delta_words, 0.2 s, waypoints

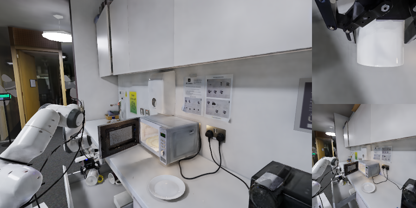R -484 705 1065, 31 89 -32, 95 -26 18, 88. Camera 548, 0 14 99, 100 1 0

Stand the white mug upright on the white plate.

R down 3 away 2 tipaway 0
